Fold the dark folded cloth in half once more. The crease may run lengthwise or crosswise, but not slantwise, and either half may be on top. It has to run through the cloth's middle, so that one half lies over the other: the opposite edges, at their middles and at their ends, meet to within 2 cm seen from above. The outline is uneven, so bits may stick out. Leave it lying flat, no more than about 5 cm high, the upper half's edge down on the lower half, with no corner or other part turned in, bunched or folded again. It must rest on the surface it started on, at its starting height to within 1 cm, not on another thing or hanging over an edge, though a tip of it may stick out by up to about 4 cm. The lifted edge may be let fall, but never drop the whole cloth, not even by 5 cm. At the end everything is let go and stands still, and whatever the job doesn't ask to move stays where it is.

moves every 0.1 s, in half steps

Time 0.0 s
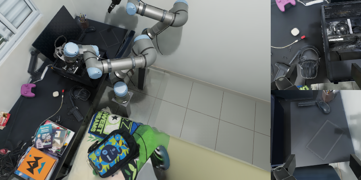C568 R446732539455587522544500590087 L375734392455588518543503590088

L497500490
L495500481498498501500
L490500455498496499500
L485500436495494497500
L482502399495494495500
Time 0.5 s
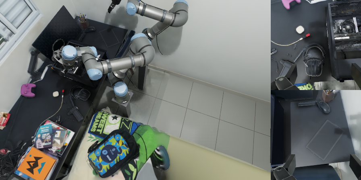C568 R446732539455587522544500590087 L373734383456588516540504591088

L481504381492492494500
L487508357492490494500
L493512349492488492500
L505516339492488492500
L511518340492490492500
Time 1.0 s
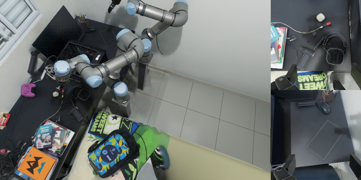C568 R446732539455587522544500590087 L371736354460591507534507594088

L524522341494490491500
L531524343493490489500
L543528348495488489500
L547530351495490489500
L559532354497490490500
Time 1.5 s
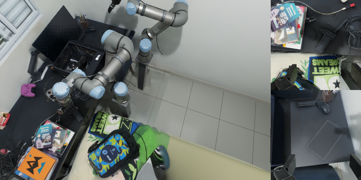C568 R446732539455587522544500590087 L380743315467595499526510596088

L564534357497490490500
L575538362497488490500
L578540366497490490500
L589544373499490490500
L591546377499492490500
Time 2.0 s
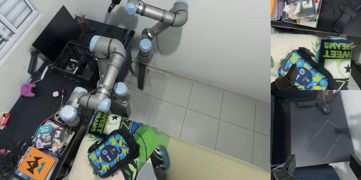C568 R446732539455587522544500590087 L398752284475597496519509598088

L600548385499490490500
L605548387499492490500
L611552394502490491500
L614554399504492491500
L618556407504492491500
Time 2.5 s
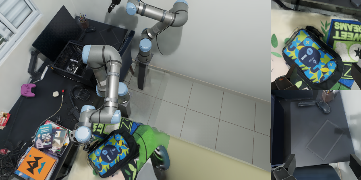C568 R446732539455587522544500590087 L423764259483598496512506599088

L622558412502492491500
L626560419502492493500
L627562425504492493500
L631564430504492493500
L632564434504492493500
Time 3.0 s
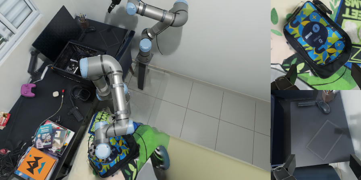C568 R446732539455587522544500590087 L448777243489599497507503600088

L634568442505492495495
L635570446505494495495
L636572452505494495489
L637572455505494495494
L637576462505492495485
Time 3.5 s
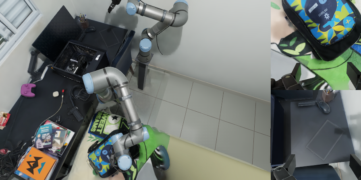C568 R446732539455587522544500590087 L479793231493600501501499600076

L636576466505492495491
L635580472505494495482
L636580474505494497491
L635586477505494497482
L635586479503494497491
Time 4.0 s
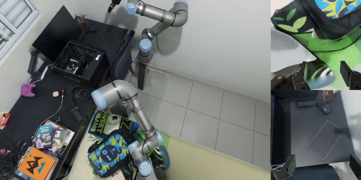C568 R446732539455587522544500590087 L510811225496600504495495600057

L632592482503496497485
L630592484504496499493
L628598485506496498490
L626598485506496498500
L616600486503496497500
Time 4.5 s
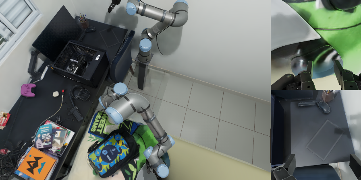C568 R446732539455587522544500590087 L543835221498600508492492599038

L608596486503496497500
L590588487
L579578485504498499500
L559564487
L548552487
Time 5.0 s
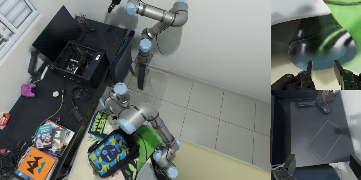C568 R446732539455587522544500590087 L561853217499599510490490599038

L529536492
L519524495
L508512498
L506504498
hold
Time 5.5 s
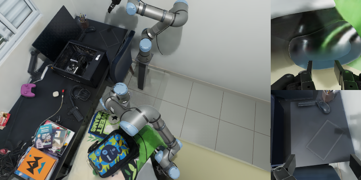C568 R446732539455587522544500590087 L564857216499599510490490599038

hold
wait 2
L502510485
L503520470
L504538445
L505552433
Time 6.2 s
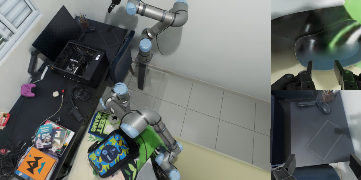C568 R446732539455587522544500590087 L565860212499599510490490599038

L506566428
L504572437
L501572456
L501568471
L498558486
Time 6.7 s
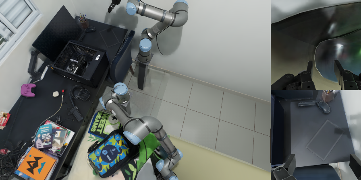C568 R446732539455587522544500590087 L567877199499599511490489599038

L499548490
L499532496
L499520498
L498510499500500500462
L498508499500500500462
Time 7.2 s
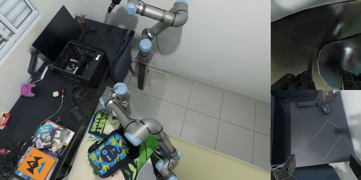C568 R446732539455587522544500590087 L567883199499599511490489599029

L498504499500500500464
L498502499500500500479
L498502501500500500491
L498502501500500500491
L498502499500500500491
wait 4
L500492500496500499491
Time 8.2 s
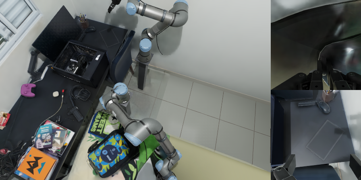C568 R446732539455587522544500590087 L566883198499599510490490599009

L500484500491500496491
L501462504479500491491
L503442505469498485491
L500426515460498482491
L495420522457498478491
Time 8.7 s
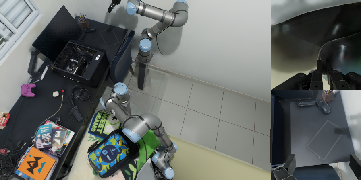C568 R446732539455587522544500590087 L566876200506600493489507599009

L493422535457496478491
L491426544458496480491
L487436553460494482491
L485442560460494482491
L482456567462492483491
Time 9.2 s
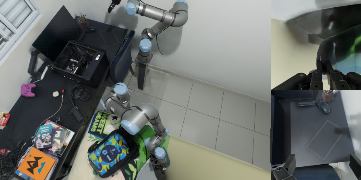C568 R446732539455587522544500590087 L562860212524588460489544589010

L482462571465492484491
L480476574467492486491
L480484574468492488491
L479502576468490490491
L477512576469490492491
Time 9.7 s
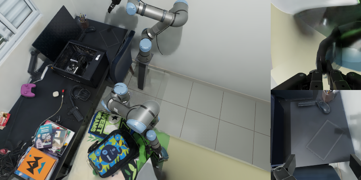C568 R446732539455587522544500590087 L557857228536572440489567574010

L478524574471490493491
L480530572472490495491
L482542565474490496491
L482548558477492498491
L487548545481494499491
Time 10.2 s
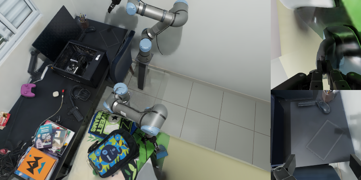C568 R446732539455587522544500590087 L552865243542557430487581558010

L491542536484494500491
L495528522487496499491
L497518513492498500491
L499506504
hold
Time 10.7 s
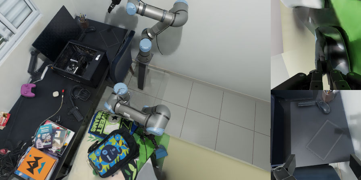C568 R446732539455587522544500590087 L551871247544552427486585551010

hold
hold
L502502501500500500529
L502504501500500500529
L497500511502500499529
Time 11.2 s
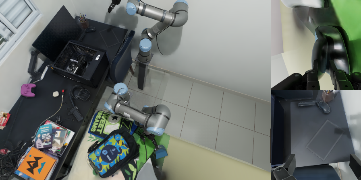C568 R446732539455587522544500590087 L551871248544552427486585551027

L493494520502500501518
L486472541514498507506
L485452554526496512500
L486426547538494517500
L492416533542494520500
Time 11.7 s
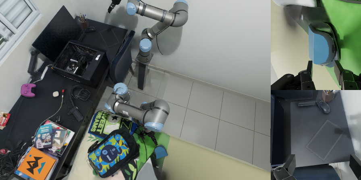C568 R446732539455587522544500590087 L548862257540568438477573565038

L497412511533496516500
L499420504521498511500
L499446498509500504500
L499460498
L499484498
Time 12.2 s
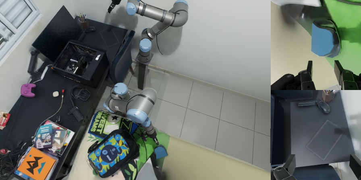C568 R446732539455587522544500590087 L548848258537578449472562573038

L499492498
hold
hold
hold
hold
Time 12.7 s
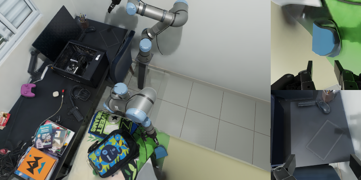C568 R446732539455587522544500590087 L548848257537578449472562573038

hold
hold
hold
hold
hold
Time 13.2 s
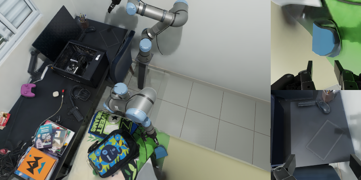C568 R446732539455587522544500590087 L548848257537578449472562573038

hold
hold
hold
hold
hold
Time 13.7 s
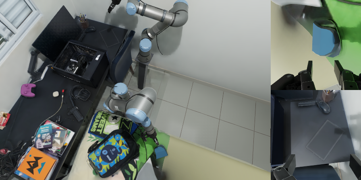C568 R446732539455587522544500590087 L548848257537578449472562573038

done
